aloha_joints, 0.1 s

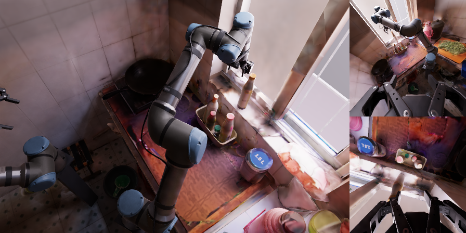R joints -91 -123 -33 -104 87 188, 727 -444 450, 16 -4 -99, 17 99 -2, 68. L joints -130 -34 -88 -102 86 25, -9 91 634, 50 -54 -68, -85 -47 -25, 88. Camera -153 -593 1291, 49 28 -82, 49 -87 0
[-2.274, -0.595, -1.535, -1.780, 1.504, 0.429, 1.00, -1.586, -2.139, -0.573, -1.817, 1.514, 3.289, 0.78]

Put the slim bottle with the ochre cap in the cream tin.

[-2.274, -0.595, -1.535, -1.780, 1.504, 0.429, 1.00, -1.596, -2.162, -0.512, -1.840, 1.496, 3.328, 0.78]
